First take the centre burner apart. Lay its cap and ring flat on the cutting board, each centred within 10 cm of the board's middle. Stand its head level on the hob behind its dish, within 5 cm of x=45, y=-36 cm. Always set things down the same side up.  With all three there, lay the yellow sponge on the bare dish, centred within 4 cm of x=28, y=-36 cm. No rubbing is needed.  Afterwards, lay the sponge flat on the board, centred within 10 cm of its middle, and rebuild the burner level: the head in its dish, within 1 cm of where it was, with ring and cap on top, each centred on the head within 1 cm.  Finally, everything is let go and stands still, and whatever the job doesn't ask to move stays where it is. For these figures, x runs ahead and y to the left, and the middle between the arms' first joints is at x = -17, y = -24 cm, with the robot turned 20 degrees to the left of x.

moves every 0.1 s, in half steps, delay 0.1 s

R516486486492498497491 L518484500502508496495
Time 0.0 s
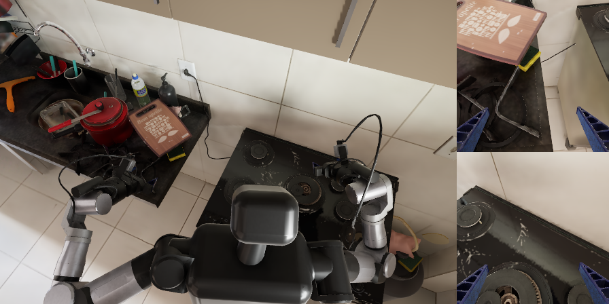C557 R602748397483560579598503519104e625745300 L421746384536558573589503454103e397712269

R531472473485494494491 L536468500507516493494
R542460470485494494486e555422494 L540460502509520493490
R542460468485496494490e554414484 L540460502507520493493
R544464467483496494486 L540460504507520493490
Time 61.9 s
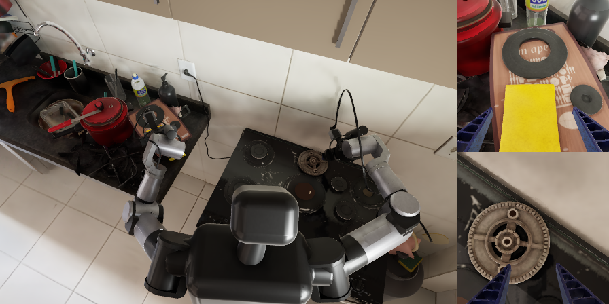C557 R617775418489588546597500522053e630703324 L423747438464557574589497545094e426741339

hold
hold
R479518508
R456534515
R446544514
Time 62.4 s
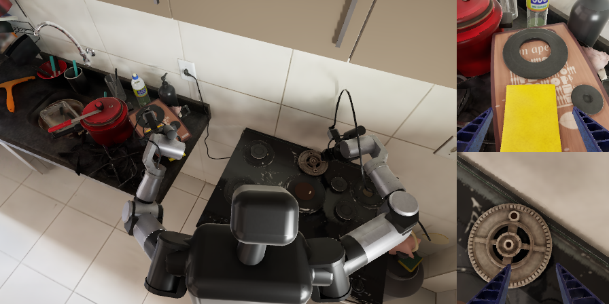C557 R613778419489588546598500522053e629705326 L423747438464557574589497545094e426741339

R450544515
R467548510
R479550506
R498542500
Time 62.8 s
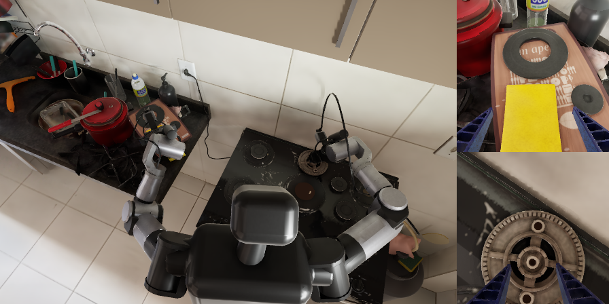C557 R605787422489588547597500523053e626709329 L423747438464557574589497545094e426741339

R500532498
R504516498
R502508496
R502506496
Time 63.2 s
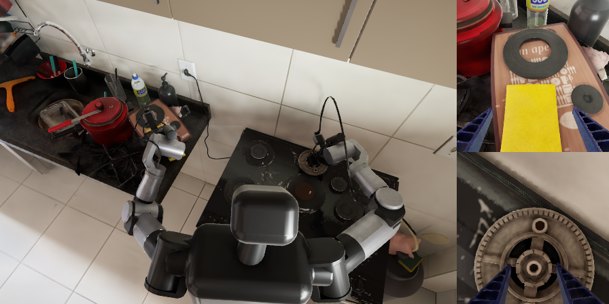C557 R605790422489588547597501522053e625711330 L423747438464557574589497545094e426741339

R502506496
R502506496
R502506496498500498475
R502506496498500498475
R500504496498500500485
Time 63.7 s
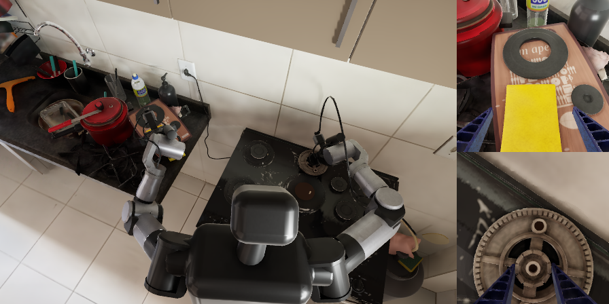C557 R605790422489588547597500522039e625711330 L423747438464557574589497545094e426741339

R500504496498500500489
R500504496498500500489
R500504496498500500489
R500482496
R500460496
R500438500
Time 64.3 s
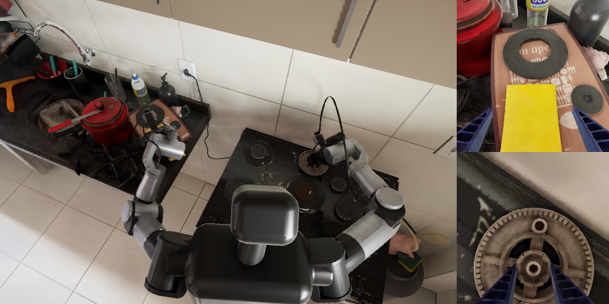C557 R605789420490589544597500523039e625710330 L423747438464557574589497545094e426741339

R497426508
R497448510
R497476510
R499490506
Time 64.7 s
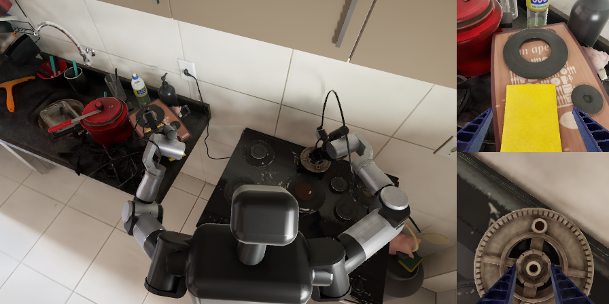C557 R605780421490589545597500523039e626706329 L423747438464557574589497545094e426741339

R499490506
R499490506
R499490506
R499492506
R500494504
R500496502
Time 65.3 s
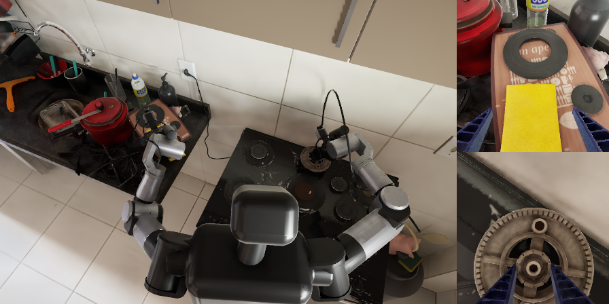C557 R605780421489588545597500523039e626706329 L423747438464557574589497545094e426741339

hold
R489500477500494500490
R477500451500488500490
R473506437500486500490
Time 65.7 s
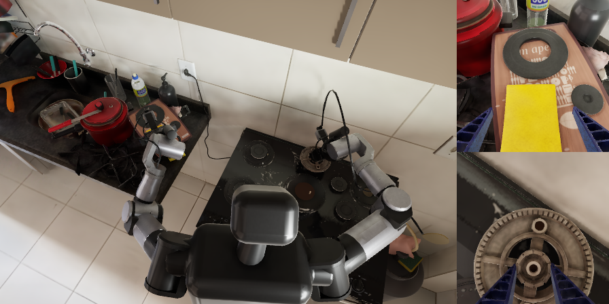C557 R603779417488588546597500526039e628705326 L423747438464557574589497545094e426741339

R471506434500486500490
R471504434498484500490
R471504436498484500490
R471504438500484500490
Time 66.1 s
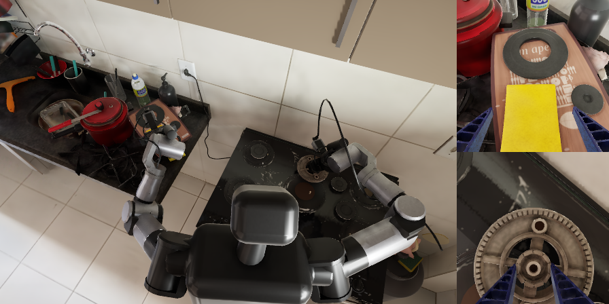C557 R598779405483588544593500536039e633701318 L423747438464557574589497545094e426741339

R471504436500486500490
R473504437500486500490
R471504436498484500490
R475514439498486500490
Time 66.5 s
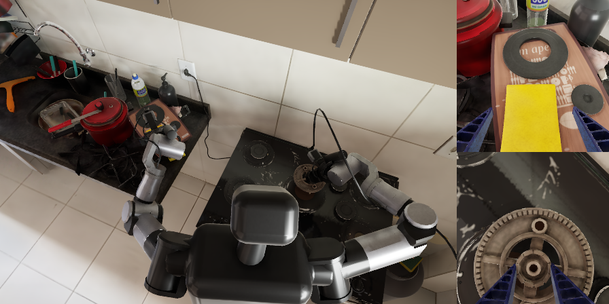C557 R592779392479588542589500546039e636697311 L423747438464557574589497545094e426741339

R476522443500488500490
R486538460498492500490
R492544477
R497536490
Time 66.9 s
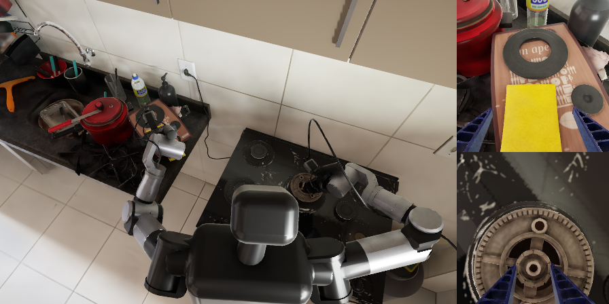C557 R589785385476588541586500551039e637696307 L423747438464557574589497545094e426741339

R499528494
R498516496
R500508496
R500504498500500500514
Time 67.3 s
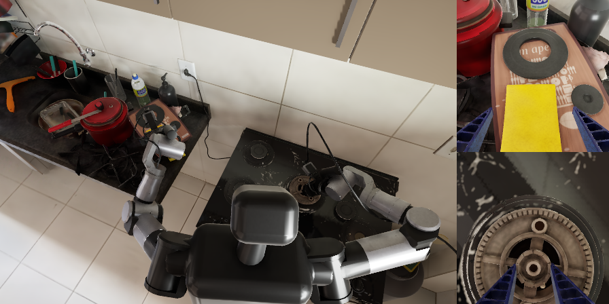C557 R589788385476588541586500551039e637698308 L423747438464557574589497545094e426741339

R498504498500500500512
R500506496498500500508
R501506494
R500504496
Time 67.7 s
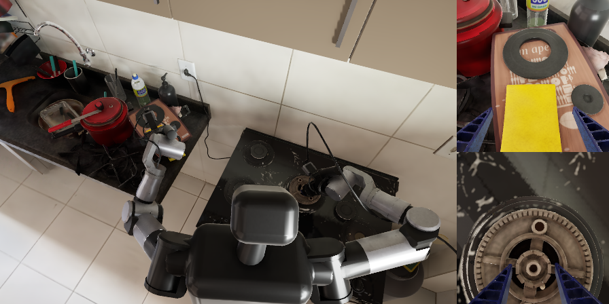C557 R589788385476588541586500551050e637697308 L423747438464557574589497545094e426741339

R500504496
R502480496
R504456496
R522444498504502500507
R539450494506502501507
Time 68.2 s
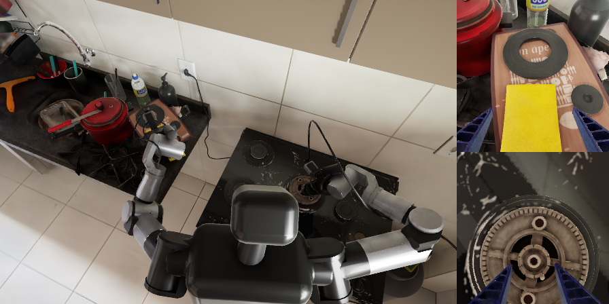C557 R591781383476588540586501550052e637693304 L423747438464557574589497545094e426741339

R549456489506504501511
R550460487506506501508
R552460488506506501511
R552460488504504502508
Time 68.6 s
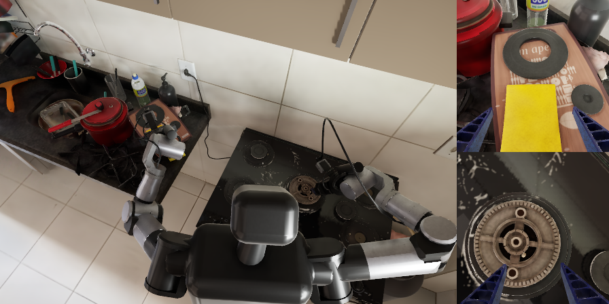C557 R600773381476586545588500548065e637684295 L423747438464557574589497545094e426741339

R554462488504506502511
R556462488506506501508
R554462486504506500511
R556462486504506502508
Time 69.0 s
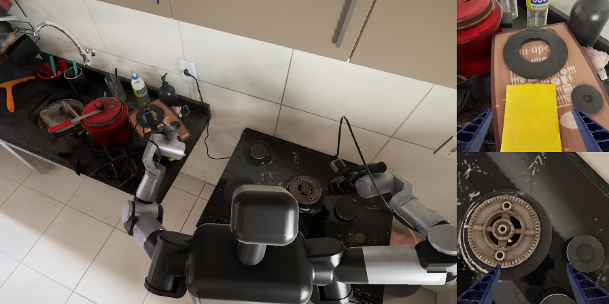C557 R611765378476585548589500545079e635676287 L423747438464557574589497545094e426741339

R556460488506506503511
R558460488506508501508
R556460488504506500511
R554460488504506500508
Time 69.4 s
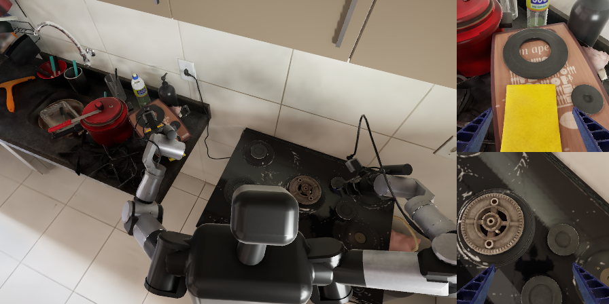C557 R621758374476583551591500542092e633671280 L423747438464557574589497545094e426741339

R554458488506506501511
R554460486506506503508
R535476494504504502505
R514490500
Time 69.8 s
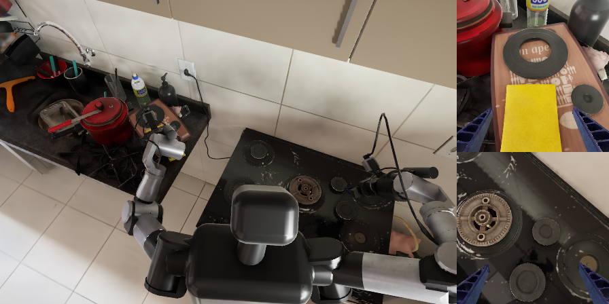C557 R631751372477581554592500539103e631670276 L423747438464557574589497545094e426741339

hold
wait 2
L501500508500502502500e500498502
L503502525500506502500e503492508
L505506547498510500500e508484517
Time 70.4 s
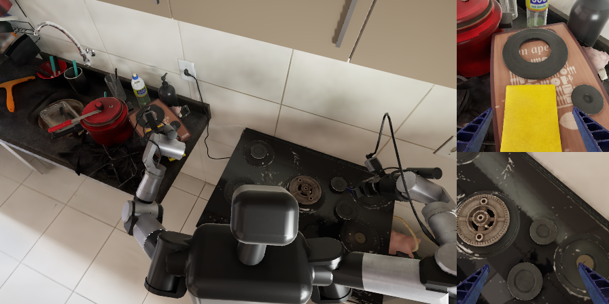C557 R631751372477581554592500539103e631670275 L423747440465556575590498544094e426740340

L503508565498512500500e513476526
L502508575498514502500e517470532
L501510579498514502500e518464534
L498508576500514500500e520462534
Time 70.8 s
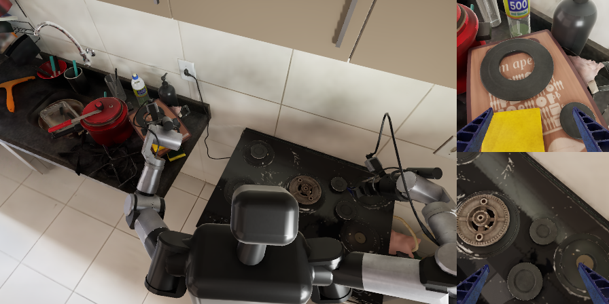C557 R631751372477581554592500539103e631670275 L424749455473557577594499534094e429735345

L494504572500512500500e521460532
L491504561500508498500e519460528
L490500551502506498500e517466524
L488500537502504500500e512476515
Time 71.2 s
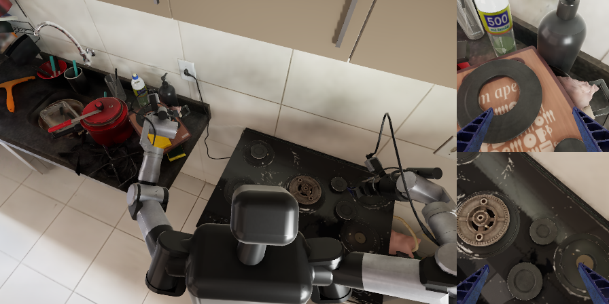C557 R631750372477581554592500539103e631670275 L423750468479556580596498527094e432728351

L494500521e507484509
L499500508e504494502
hold
hold
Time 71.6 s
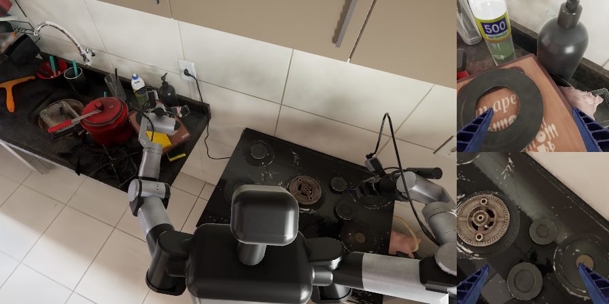C557 R631750372477581554592500539103e631670275 L422750470480556580597498526094e434725353

hold
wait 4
L498520514502502500465
L493540525502502500465
L492552515498500500471
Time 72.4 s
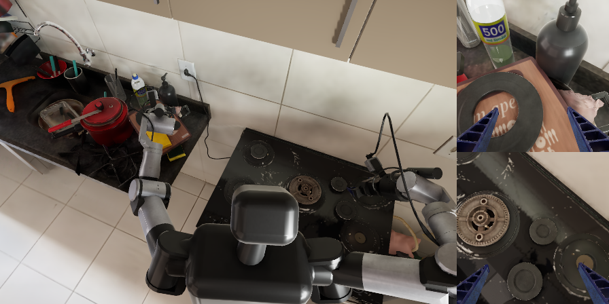C557 R631750372477581554592500539103e631670275 L422753473480555581597498525064e435725353

L495546508498498500489
L500534502498500500495
L502526500
L500514500
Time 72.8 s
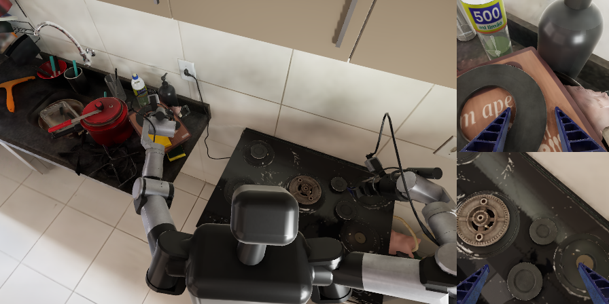C557 R631750372477581554592500539103e631670275 L421759474480556581597498525053e437726354

L500510498
L498506498
L498506498
L500506498
L500506498500498500472
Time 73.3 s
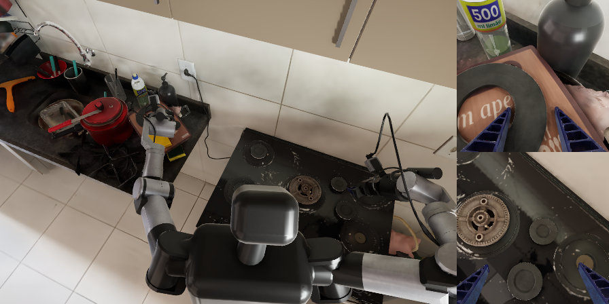C557 R631750372477581554592500539103e631670275 L421760475480556581597498525053e437726354

L498506498500498500472
L500504498498500500484
L502504498498500500488
L500504498500500500488
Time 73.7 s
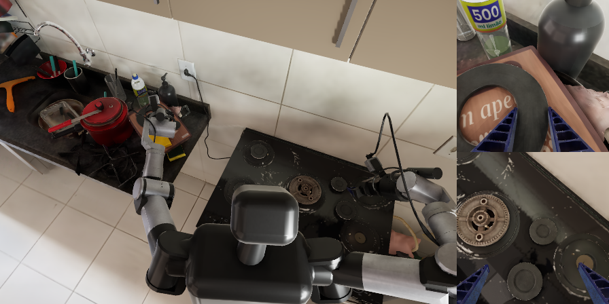C557 R631750372477581554592500539103e631670275 L421760475480555581597498525037e437726354

L500504498500500500488
L501484492
L502464486
L502446478
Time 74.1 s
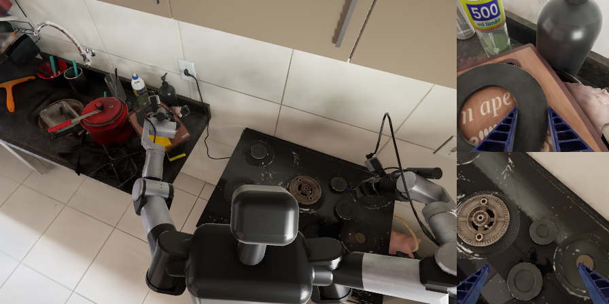C557 R631750372477581554592500539103e631670275 L422759472480557579597498525037e435727353

L505432476
L507434473
L509434471
L506454485
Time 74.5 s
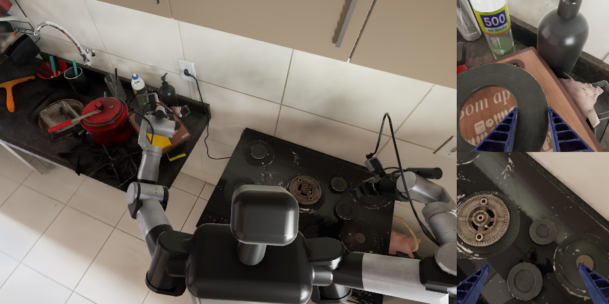C557 R631750372477581554592500539103e631670275 L423749466480557579597498525037e431728351

L500474498
L498488502
L498486504
L498486504
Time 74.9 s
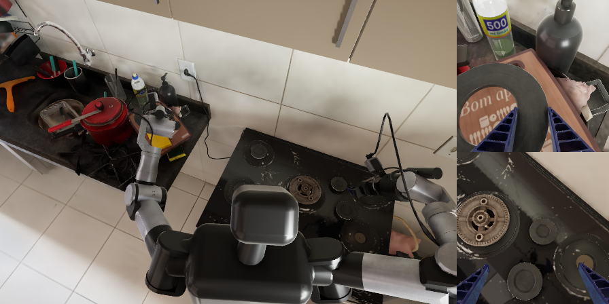C557 R631750372477581554592500539103e631670275 L424747465480557580597498525037e430728350

L498486504
L498488504
L500490502
L500494502
hold
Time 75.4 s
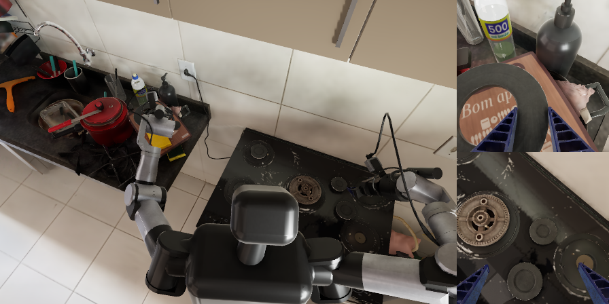C557 R631750372477581554592500539103e631670275 L423746466480556581597498525037e430728350

hold
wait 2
L514500504500502500490e504498502
L553498512502510502490e511500507
L612496520504522502490e523502513
